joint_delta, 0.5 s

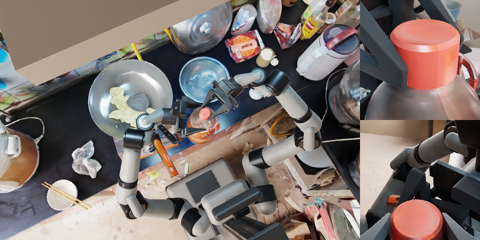R joints 8 136 80 -88 133 38 -83, 300 -22 460, -26 94 -21, 96 26 -1, 37. L joints 39 149 116 -74 123 41 -83, 302 -16 413, -45 -88 -14, -89 46 0, 78. Camera 127 155 1231, 24 -12 -96, -45 -89 0

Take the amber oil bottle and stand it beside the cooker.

R498504499505498499494528 L504500501497499496502460
